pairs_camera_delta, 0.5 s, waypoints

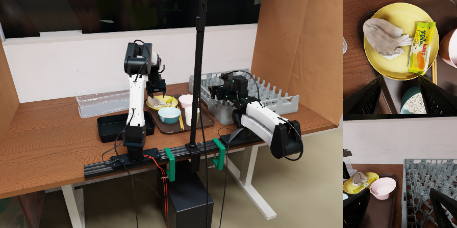R 237 -137 1296, -37 -39 84, 93 -17 33, 91. L -72 -100 1396, 12 64 76, 99 -12 -5, 55. Camera 688, 0 -87 -49

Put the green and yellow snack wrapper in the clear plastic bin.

L: position x=+26 y=-12 z=+28 rotation rx=-4.2 ry=+5.8 rz=+0.4 grip=-1
